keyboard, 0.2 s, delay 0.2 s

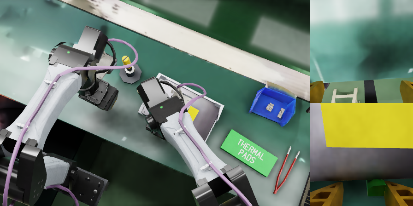R 33 1020 172, 4 100 4, 88 -2 -47, 40. L -163 959 259, 1 100 0, 89 0 -46, 80. Camera 1064, 0 97 24, 100 0 0

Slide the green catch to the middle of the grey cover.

R> d1 x1
